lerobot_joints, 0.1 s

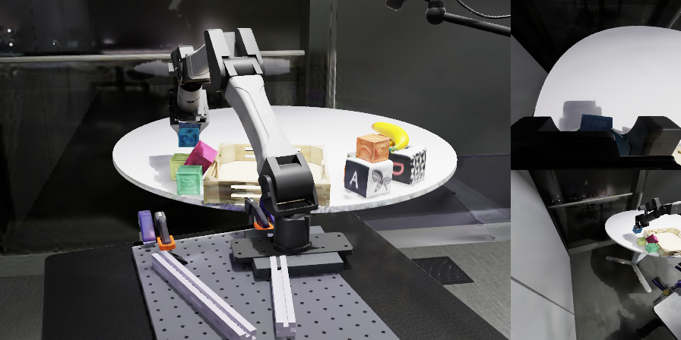R joints 15 146 126 -21 9 8, 627 142 85, 76 4 -65, 5 -100 -1, 47. Camera -850 197 493, 93 -15 -33, -16 -99 0
{"j1.pos": 14.6, "j2.pos": 146.0, "j3.pos": 125.7, "j4.pos": -21.1, "j5.pos": 8.8, "j6.pos": 8.0, "grip.pos": 64}

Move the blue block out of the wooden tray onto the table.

{"j1.pos": 14.9, "j2.pos": 151.5, "j3.pos": 126.6, "j4.pos": -17.5, "j5.pos": 9.0, "j6.pos": 7.8, "grip.pos": 45}
